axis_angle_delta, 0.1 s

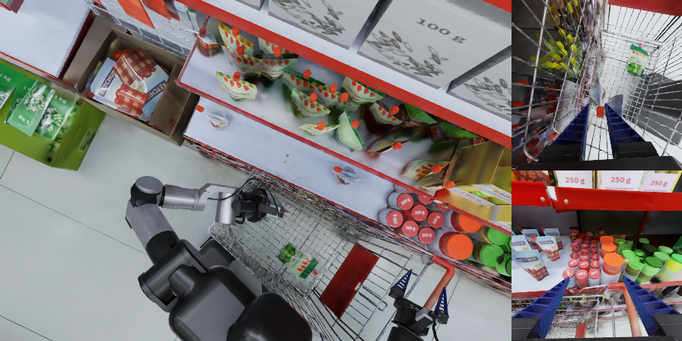R 437 -313 248, 93 26 -27, 28 -96 3, 103. L 275 147 -131, 32 -42 -85, -87 -49 -9, 32. Camera 259 197 1534, 5 5 -100, 70 -71 0

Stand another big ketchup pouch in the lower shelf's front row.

left position: 0.6 -1.2 -1.7; rotation: -0.90 0.00 0.44 0.2; gripper: 3.2
